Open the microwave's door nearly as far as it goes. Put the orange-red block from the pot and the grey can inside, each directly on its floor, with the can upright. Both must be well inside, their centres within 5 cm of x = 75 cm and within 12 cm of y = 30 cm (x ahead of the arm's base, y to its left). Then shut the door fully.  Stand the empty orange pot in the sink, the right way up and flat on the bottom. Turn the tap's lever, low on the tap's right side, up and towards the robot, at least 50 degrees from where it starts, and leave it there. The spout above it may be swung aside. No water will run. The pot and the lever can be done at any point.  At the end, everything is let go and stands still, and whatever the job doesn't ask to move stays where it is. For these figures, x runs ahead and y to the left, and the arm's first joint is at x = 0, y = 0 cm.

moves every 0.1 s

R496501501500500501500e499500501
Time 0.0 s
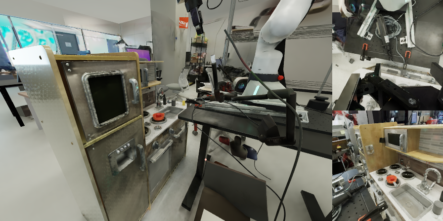C523 R544472430538592505465520408088e633386403

R487505505500501504500e495499505
R472510511500501508500e490498511
R456516518501502512500e483497517
R443522524501504515500e476497523
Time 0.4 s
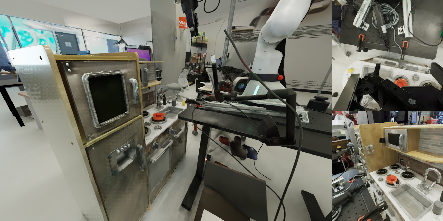C523 R537474432531595505464517408088e632386404

R432526529502505518500e469497527
R424528533502506519500e464498529
R420529535503507520500e459500528
R419528536504507520500e456502527
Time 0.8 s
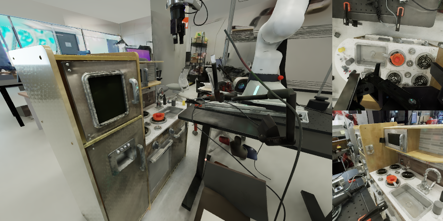C523 R513483442507600506456508411088e622385412

R421526536505507520500e455504524
R426523535505507519500e456506521
R434519532505507517500e459507517
R444515528504506514500e464507513
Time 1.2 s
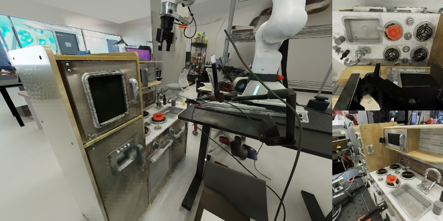C523 R493491452486599510449502414088e612386418

R455510523504505511500e470507510
R468506516503503507500e478505506
R480501510502502504500e486504504
R488498506
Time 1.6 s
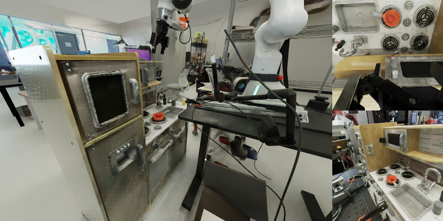C523 R485494456479597512447499415088e606388420

R493496504
R494496503
R495497503
R496499502
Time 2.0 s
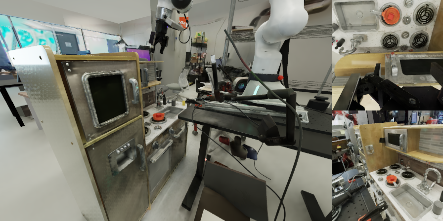C523 R483493457478597513447499415088e605388420

R498500502
hold
hold
hold
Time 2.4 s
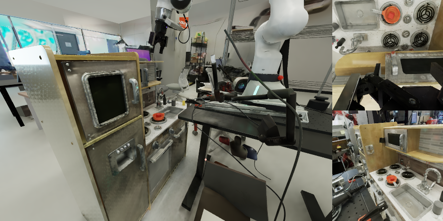C523 R483493457478597514446500416088e605388420

hold
hold
hold
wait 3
R497504502501500501494
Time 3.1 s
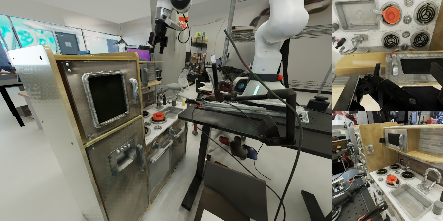C523 R483493457478597514446500416087e604388420

R494509505501500502494
R484522512503500504479
R473534519504500506484
R467544523504500508471
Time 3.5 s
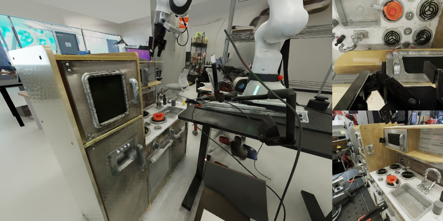C523 R480498460476596516446501416067e600390422

R464549525504499508482
R464547524503499507480
R466542522503500506487
R470535519502500504495
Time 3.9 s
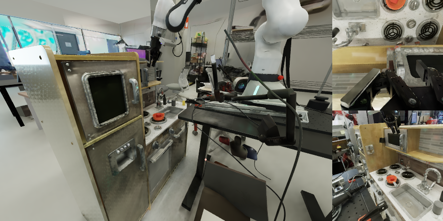C523 R472512466471594519447501415045e588395425

R473530517501500504500
R477523514501500503500
R481519512500500503500
R485513510
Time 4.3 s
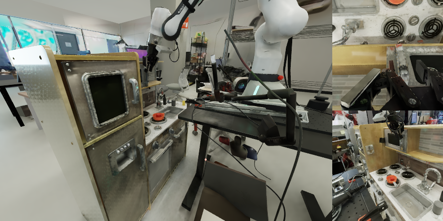C523 R467519469471594520447502415045e581400427

R488509508500500503500
R491505506500500503500
R493502504500500503500
R495500503500500503460
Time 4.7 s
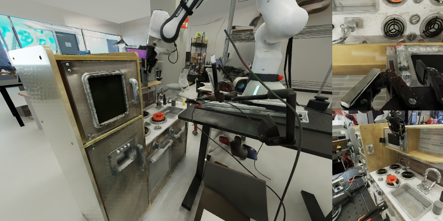C523 R465521470471594520447502415045e579401428

R496500503500500503460
R496500503500500503460
R496500503500500503469
R497501502500500502478
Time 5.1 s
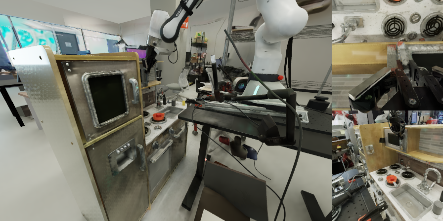C523 R465521471471593520446502416019e579401428

R500500500500500500500
hold
R501499500
R502499500500500500514
R502498499
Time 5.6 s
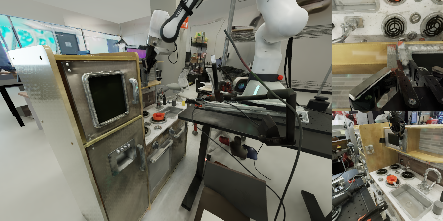C523 R465521471471593520446502416023e579401428

R503498499
R503498499500500500493
R503498499500500500486
R503498499500500500488
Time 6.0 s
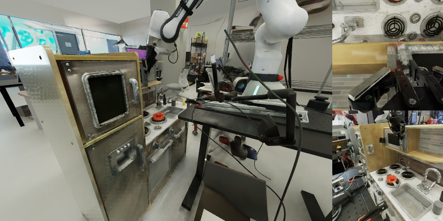C523 R465521471471593520446502416020e579401428

R503498499
R503498499
R503498499
R503498499
R503498499
R503498499
R503498499
R503498499
R503498499
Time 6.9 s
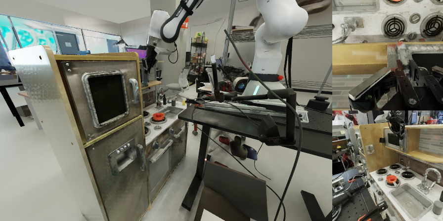C523 R465521470471593520446502416019e579401428

R502498499
R501498500
R501498501
R500498501
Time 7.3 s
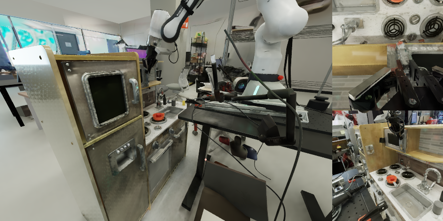C523 R466521470471594520446502416019e579401428

R500498502
R499498502
R499498502
R499498502500500500481
R499498502500500500481
R499498502500500500481
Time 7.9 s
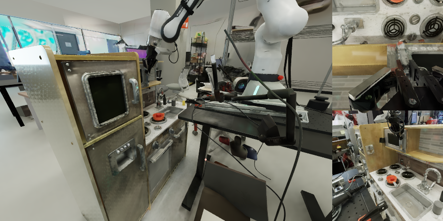C523 R466521470471594520446502416019e580401427

R499498502
R499498502
R499498502
R499498502
R499498502
R499498502
R503498498500502500490
R507498495500504500490
R519498484500511500490
R530498473500517500490
R543498457500525500490
R551498444500530501490
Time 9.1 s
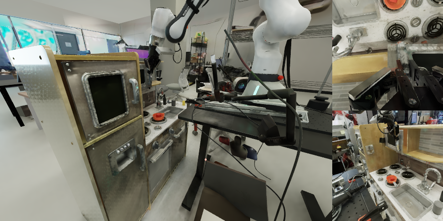C523 R473521464475593526434503425019e583398422

R552498432499533501490
R550498425499534501490
R543498421499534501490
R536498420499533501490
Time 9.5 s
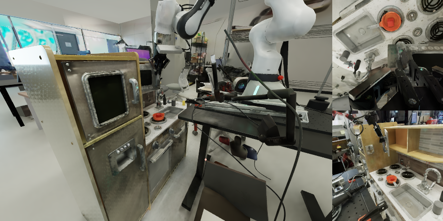C523 R486521444485593533412503452019e591393415

R527498426500530501490
R521498432500526501490
R514498444500521501490
R511498453500518500490
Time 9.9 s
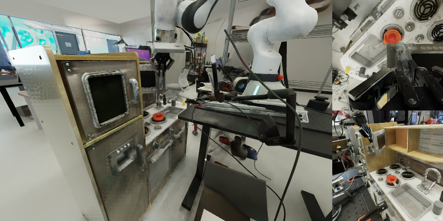C523 R491521425492593535403500476019e593392410

R508498465500514499490
R507498473500511498490
R506498481500508498490
R506498486500505498490
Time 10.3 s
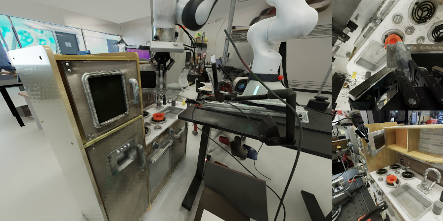C523 R492521420494593536401500484019e593392408

R506498489500504498525
R506498490500504498525
R505498490500504498525
R505501489499503498516
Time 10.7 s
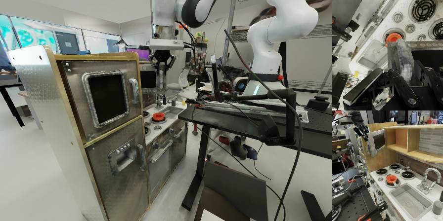C523 R492518420495593536401500486041e594392409

R504507489499501498507
R502510492
R500510496
R499509499
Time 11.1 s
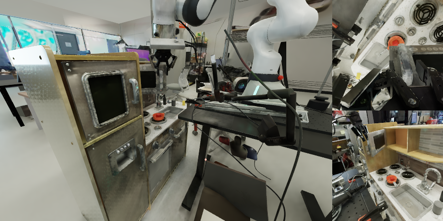C523 R494519417497593536401501487044e594392408

R498507501
R497504501
R496501500
R496499500
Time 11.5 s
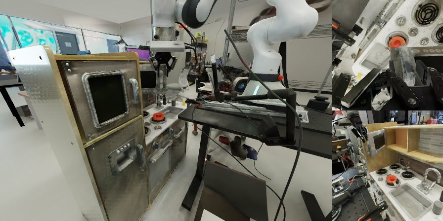C523 R494520417498593536401502487044e593392408

R496491499
R498485499
R500464499499498500500
R504446500499497499500
